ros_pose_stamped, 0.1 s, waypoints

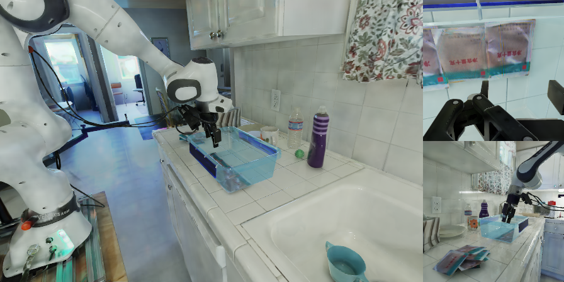R 573 4 99, 18 24 -95, 12 96 26, 71. Camera 156 -695 438, 47 79 -38, 84 -53 -7
pose: {position: {x: 0.5735, y: 0.0045, z: 0.0995}, orientation: {x: 0.072, y: 0.986, z: 0.126, w: 0.083}}
gripper: {position: 0.0711}

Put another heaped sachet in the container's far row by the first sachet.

pose: {position: {x: 0.5871, y: 0.0115, z: 0.1532}, orientation: {x: 0.022, y: 0.988, z: 0.126, w: 0.089}}
gripper: {position: 0.0882}
